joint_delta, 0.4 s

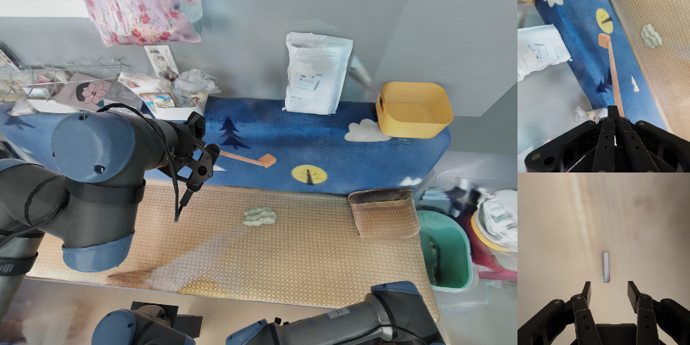R joints 20 -176 -119 25 90 209, 6 -18 106, 0 1 -100, -98 18 0, 52. L joints -105 -67 -97 -70 95 105, 402 181 1048, 59 -7 -80, -69 47 -55, 1. Camera 79 -2 1510, 48 8 -87, 9 -99 -5

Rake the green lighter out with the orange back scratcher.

R500500500500500500499 L540613404434515487499
